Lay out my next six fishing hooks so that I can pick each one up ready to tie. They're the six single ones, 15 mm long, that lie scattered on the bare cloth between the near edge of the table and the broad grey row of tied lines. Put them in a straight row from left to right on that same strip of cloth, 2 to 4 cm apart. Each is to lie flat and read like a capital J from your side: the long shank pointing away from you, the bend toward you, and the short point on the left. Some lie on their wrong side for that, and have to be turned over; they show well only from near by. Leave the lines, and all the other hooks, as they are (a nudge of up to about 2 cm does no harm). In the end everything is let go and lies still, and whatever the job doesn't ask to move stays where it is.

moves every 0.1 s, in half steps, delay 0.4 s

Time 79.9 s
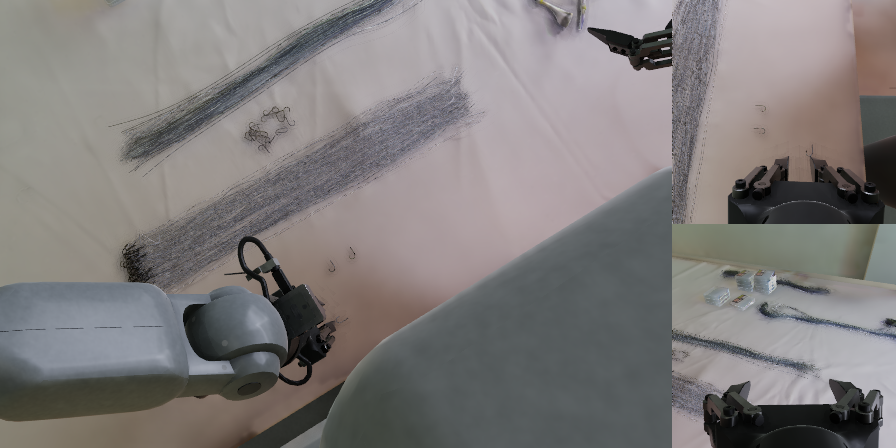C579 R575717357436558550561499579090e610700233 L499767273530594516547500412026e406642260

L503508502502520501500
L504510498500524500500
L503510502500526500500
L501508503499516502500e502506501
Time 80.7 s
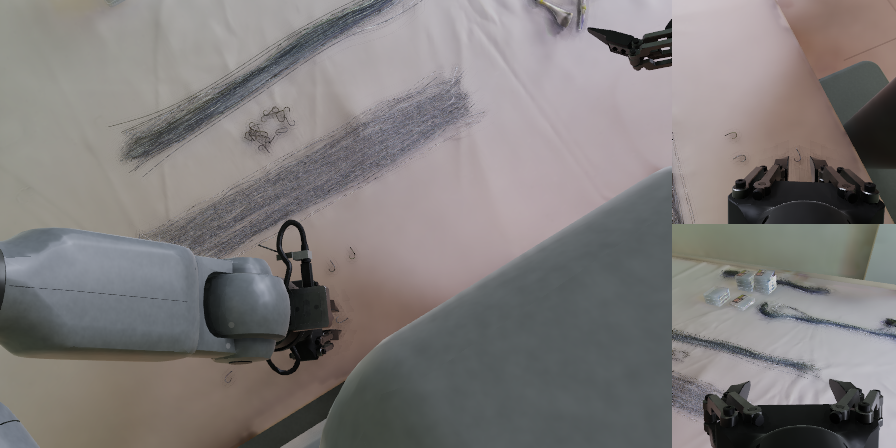C579 R575717357436558550561499579090e610700233 L501770271534594503509500400026e416634272

hold
hold
hold
L504506500
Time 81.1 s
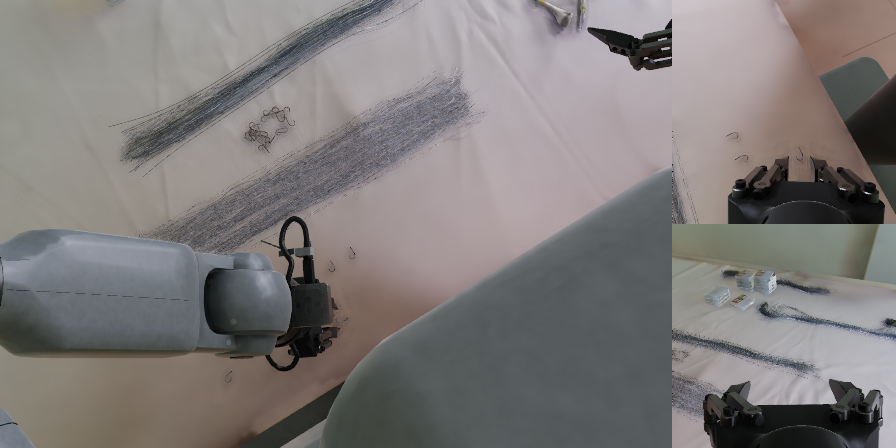C579 R575717357436558550561499579090e610700233 L501770271534594503510499400026e415636271

L510512499
L509514501
L504514500e493524492
L499510502e490520489
L501506498
L498504499500500500482
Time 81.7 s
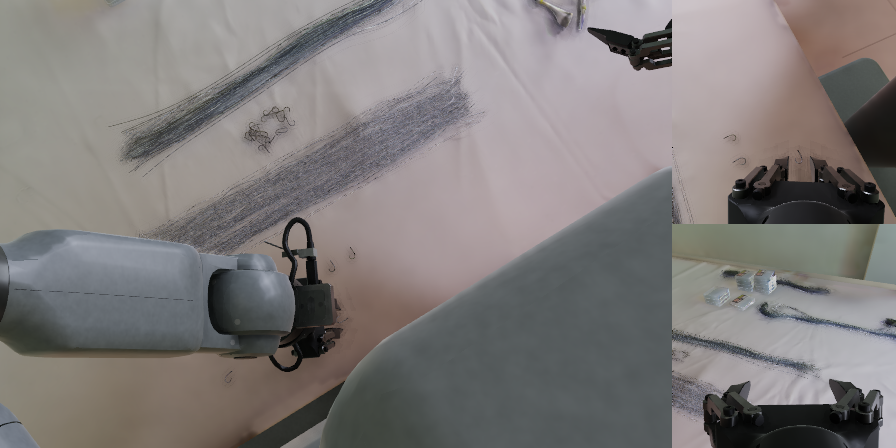C579 R575717357436558550561499579090e610700233 L503772271534594502510499400026e416638271

L498504499500500500482
L496504500502498501487
hold
hold
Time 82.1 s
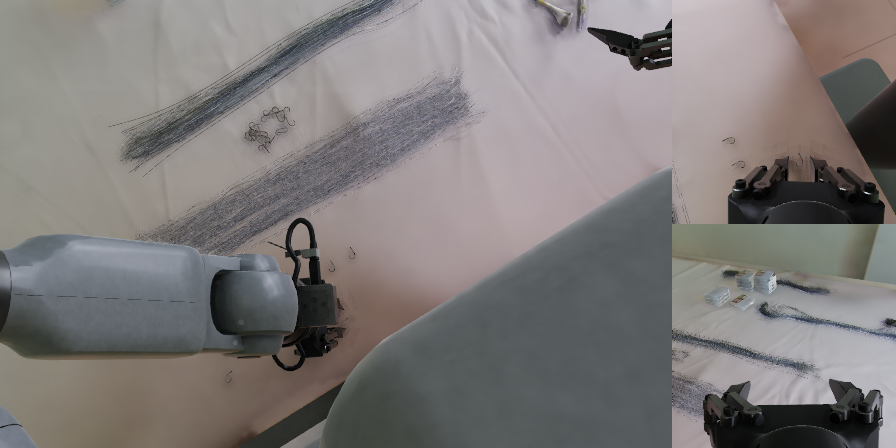C579 R575717357436558550561499579090e610700233 L503772271534594503509499400021e415640270

hold
hold
L499492497
L499484497
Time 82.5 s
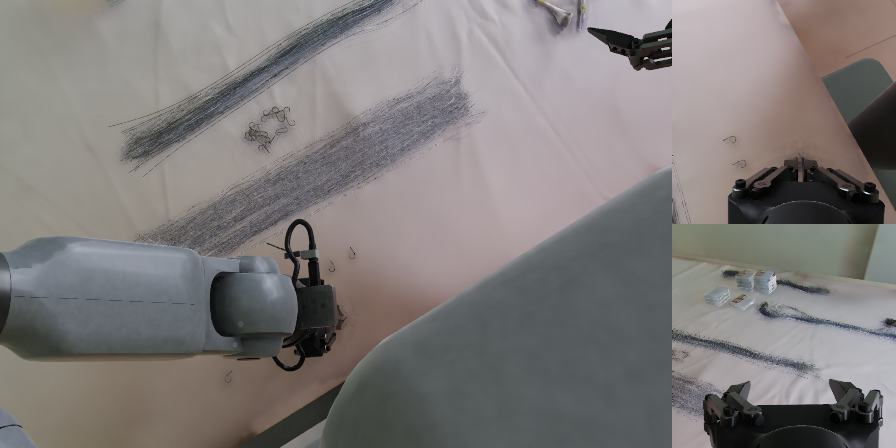C579 R575717357436558550561499579090e610700233 L503773272534594504510500401007e415640270

L492474514
L485468530
L489478531
L498490515
L504496505
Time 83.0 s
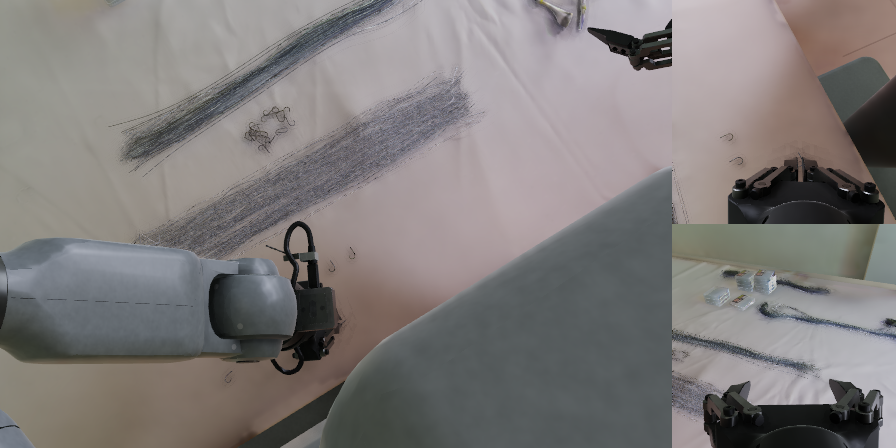C579 R575717357436558550561499579090e610700233 L502771271533594502510499401007e414639269

L503496506
L503496506
L503496506
L501496505
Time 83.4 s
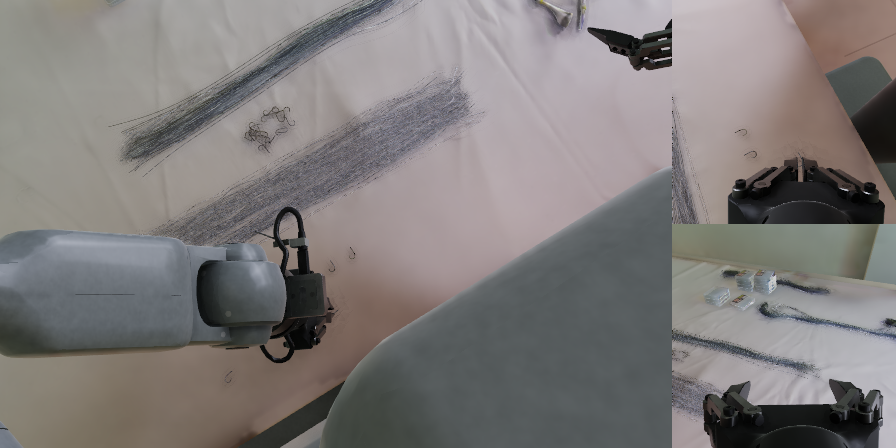C579 R575717357436558550561499579090e610700233 L500769274534594503510500401007e413635269

L502498504
hold
hold
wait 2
L499496502500484500500
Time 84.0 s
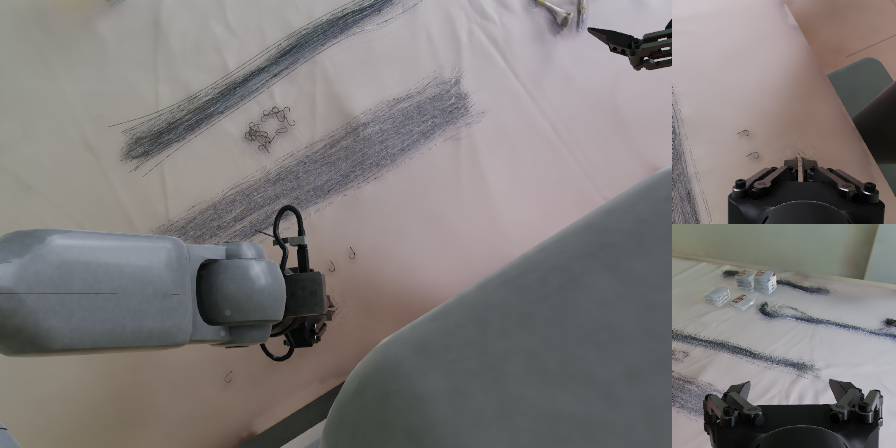C579 R575717357436558550561499579090e610700233 L500768274534594504510500401007e412636268

L498494503500468500500
L497496501498462499500
L499496502498462499500
L495498504498462499500e487516483
L498498503499464497500e495508493
L493500505500464500500
L494500503498462499500
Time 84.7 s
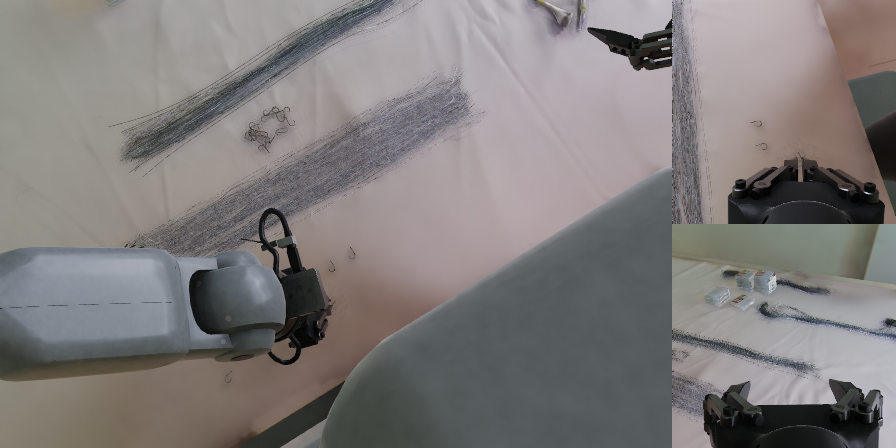C579 R575717357436558550561499579090e610700233 L499767277531594513535501406007e408640263

L496500502498462499500e496520491
L497500505498462499500e503514499
L497500505500464500500
L497502505500462500500
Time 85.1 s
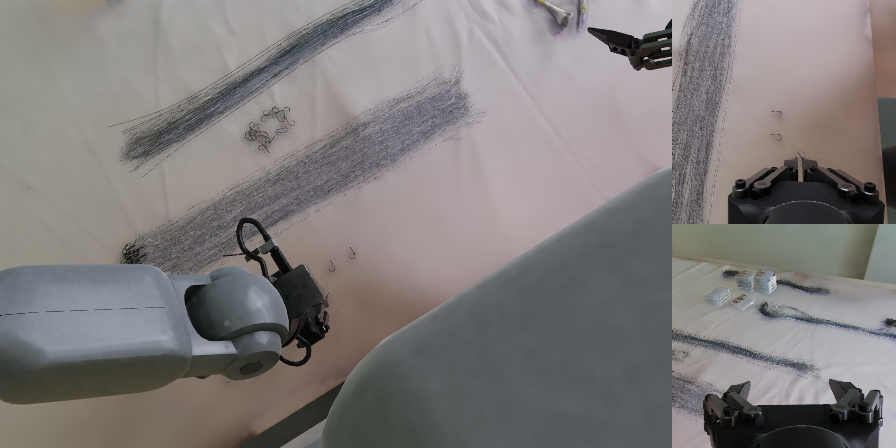C579 R575717357436558550561499579090e610700233 L497767279527594521560500420007e406644260

L498502503498462499500
L497500505499462497500
L496502507499462497500
L495504504498462499500
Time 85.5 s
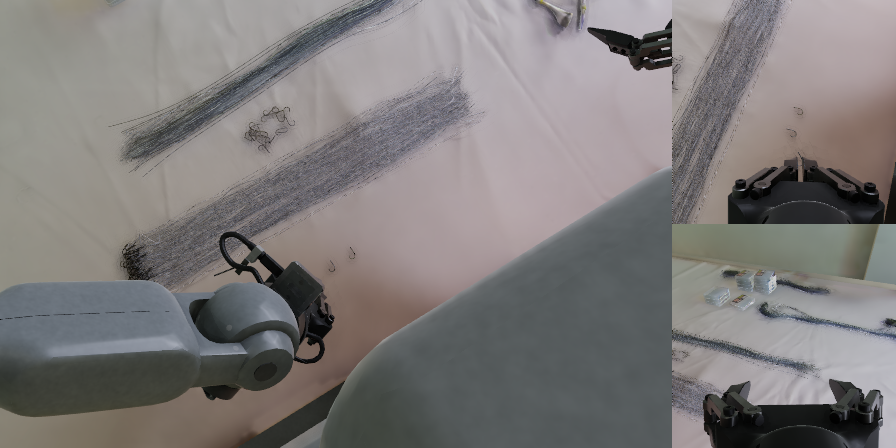C579 R575717357436558550561499579090e610700233 L496767281520594528580501440007e405649257

L496504507498462499500
L496504507500462500500
L495508509500462500500
L497512505498462499500e511552477
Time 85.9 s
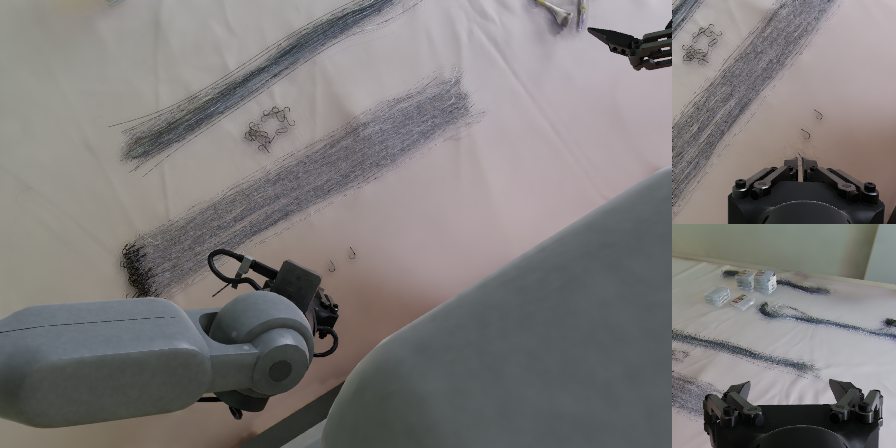C579 R575717357436558550561499579090e610700233 L494767283512594532593500464007e405657253

L497514505500466500500e512548479
L499516502498474499500
L499516502498478499500
L500512504500484500500
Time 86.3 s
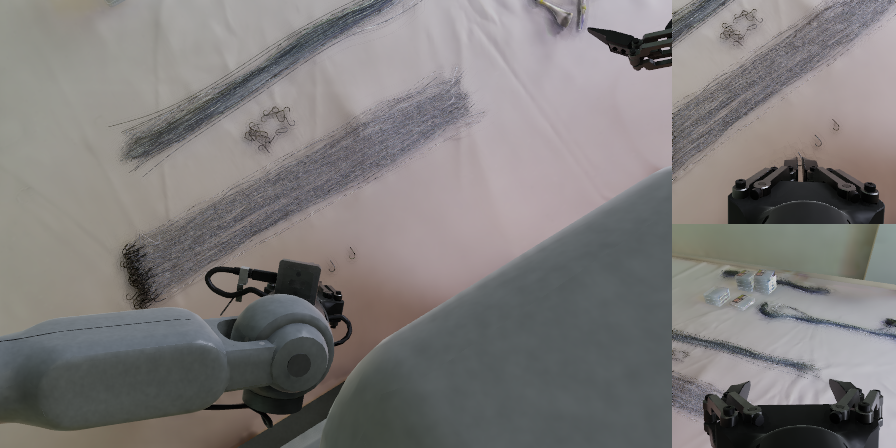C579 R575717357436558550561499579090e610700233 L493768285503594534600500491007e406664250

L501512498500492500500
L501512498
L500510500
L500510500
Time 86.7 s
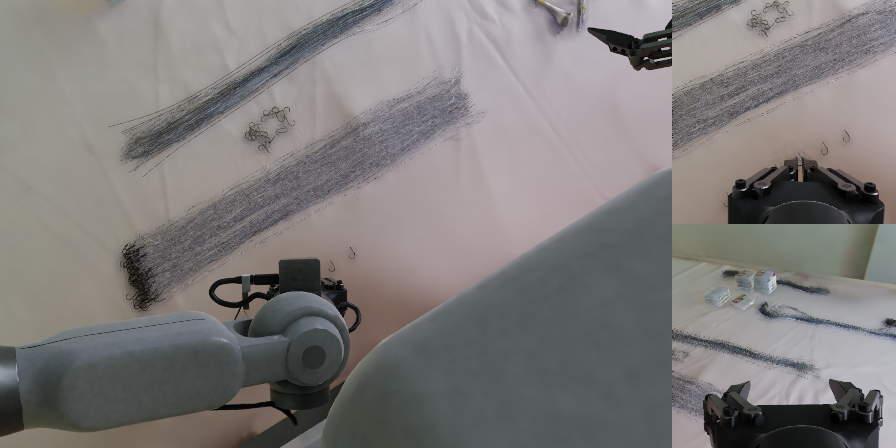C579 R575717357436558550561499579090e610700233 L492770286497594534600500508007e408671248

L501506498500502500519e503494511
L501504498500502500519e501494510
L500502500500500500515
hold
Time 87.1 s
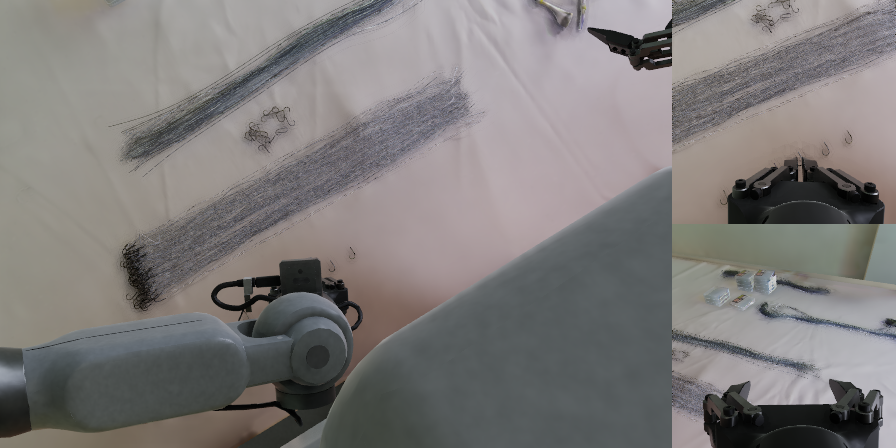C579 R575717357436558550561499579090e610700233 L492771286497594534600500509007e409672248

hold
hold
hold
hold
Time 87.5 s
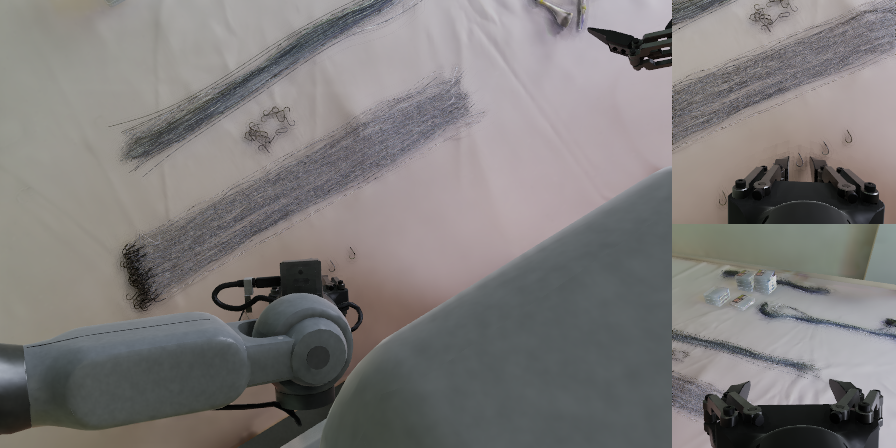C579 R575717357436558550561499579090e610700233 L493772286498594534600500509026e409671249

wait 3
L499488502
L499474502
L502446501
L500426500
L503412502
L503410502
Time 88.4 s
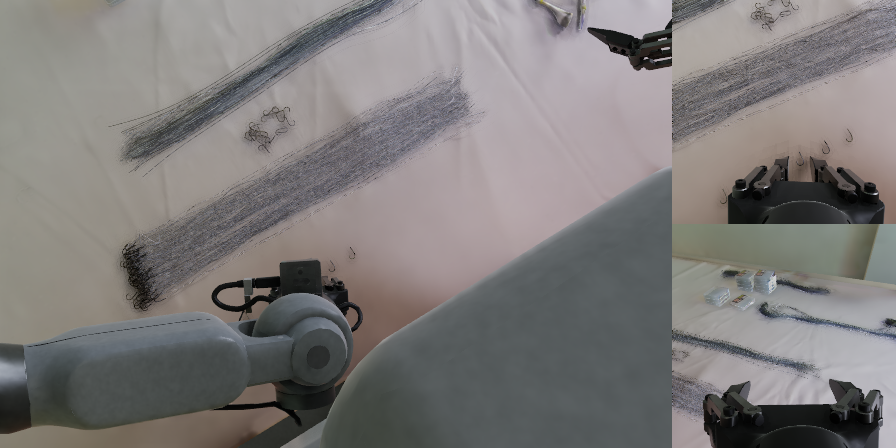C579 R575717357436558550561499579090e610700233 L492770286497594534600500509026e408670249

L504444500
L503478502e498484508
Le499492506
hold
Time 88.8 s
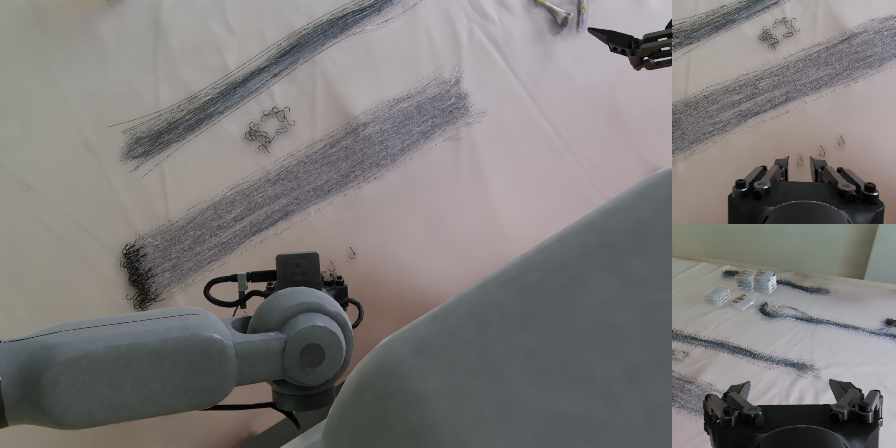C579 R575717357436558550561499579090e610700233 L492755285497594533600500509026e406665250

hold
hold
L504498500e499502497
L515498506503498495500e499512490
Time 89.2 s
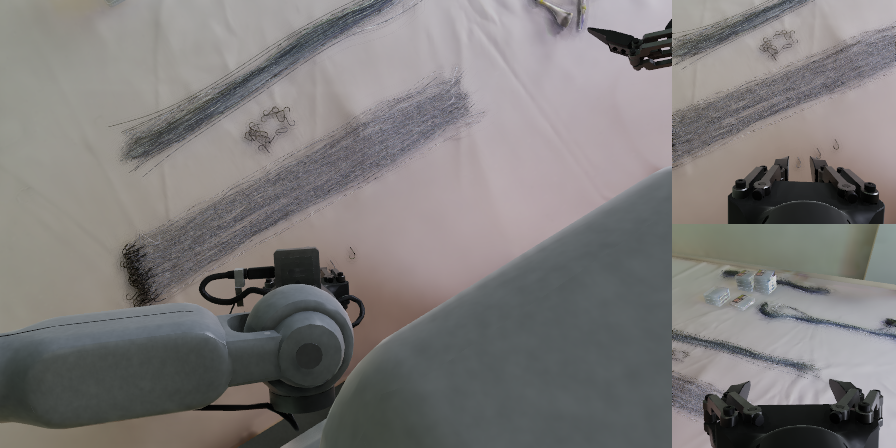C579 R575717357436558550561499579090e610700233 L492753286497594534600500509026e406662251

L529498514506494485500e496526475
L539498520509490477500e495540458
L540494530511484474500e496552444
L541492538514480471500e499562430
L531490546518476469500e501566415
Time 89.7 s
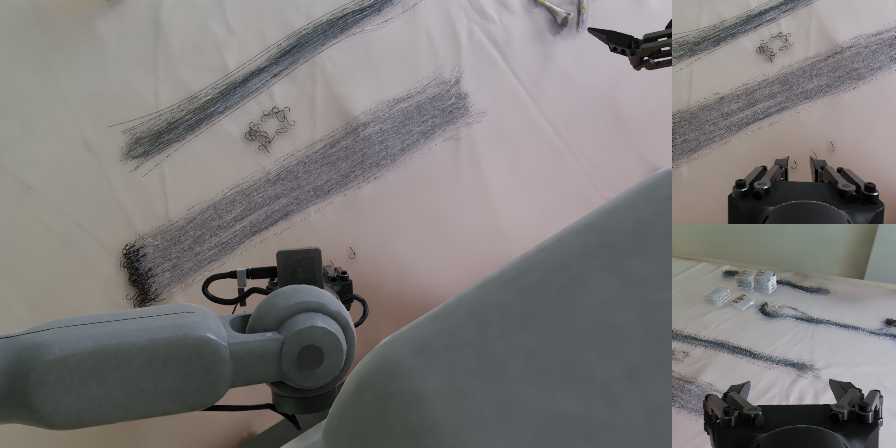C579 R575717357436558550561499579090e610700233 L496752287501593536599495510026e406666248

L517490547520474470500e505564401
L492492549521470473500e507560388
L470494547523468476500e510554376
L442500540524468482500e513542366
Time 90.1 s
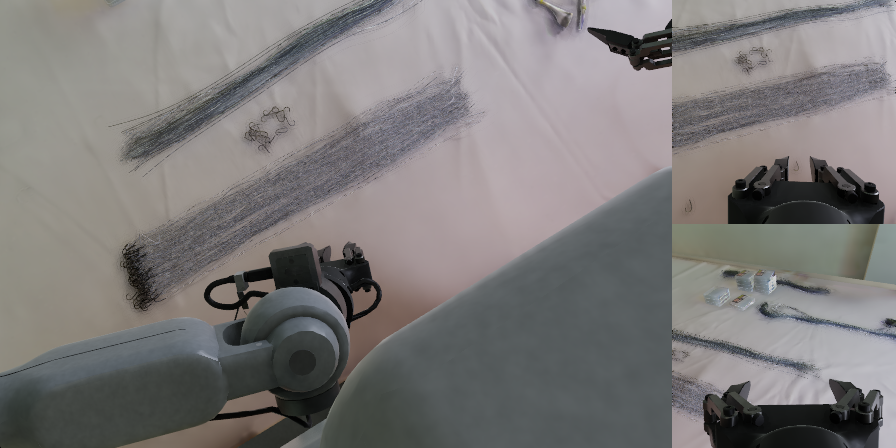C579 R575717357436558550561499579090e610700233 L504749296515586548594473520026e406676235

L418506526525470489500e515528358
L395512508524470498500e519514353
L383516490523474504500e520498354
L376518470522480513500e520478359
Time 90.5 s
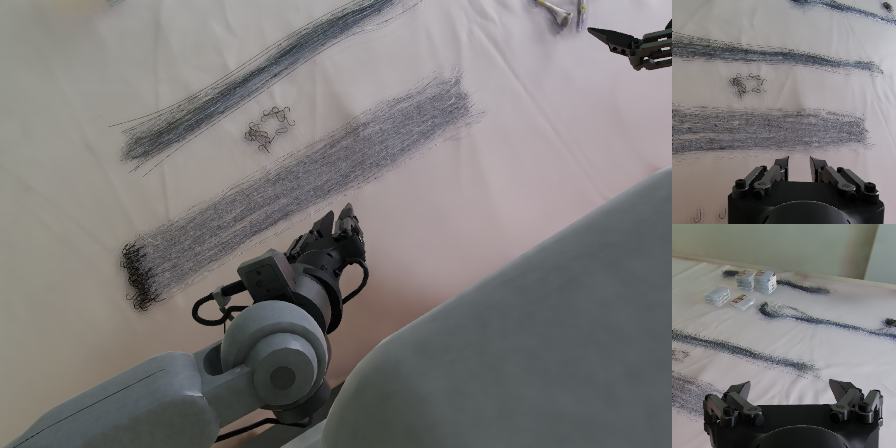C579 R575717357436558550561499579090e610700233 L500746306518573566582452530026e407686212

L373518451520486521500e516462366
L385516435517494526500e514446376
L398512424514504531500e509434389
L419510416510512534500e504424405
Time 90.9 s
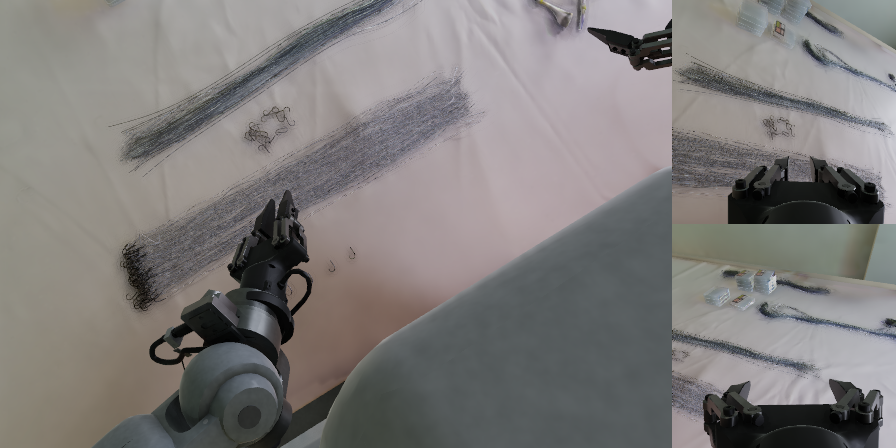C579 R575717357436558550561499579090e610700233 L478746307503558582578448534026e411686184

L439506414508520535500e500418421
L464506412506528534500e495414437
L481506413502534532500e491414453
L501510415499540530500e486418469
